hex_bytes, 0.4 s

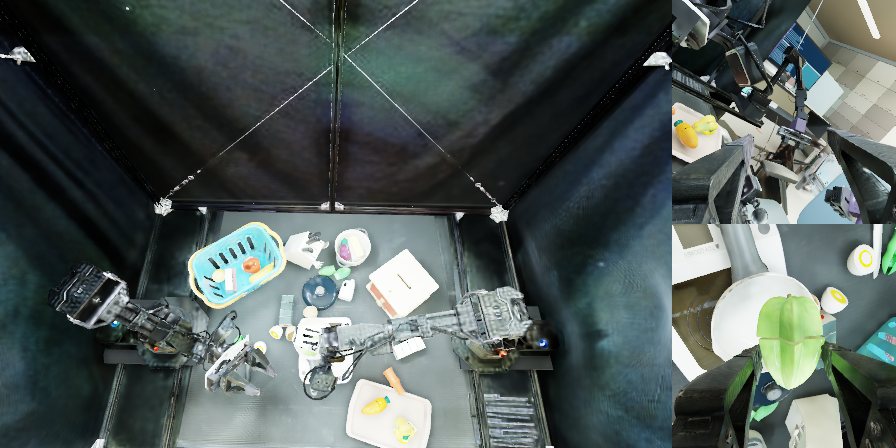R -35 1005 141, -34 94 8, -93 -35 14, 44. L -143 915 35, 90 -23 -36, -42 -68 -61, 58. Camera 1137, 2 90 43, 100 -3 0

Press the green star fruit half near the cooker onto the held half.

7DC7639AA8187FE8356E680580680B8008008001C7
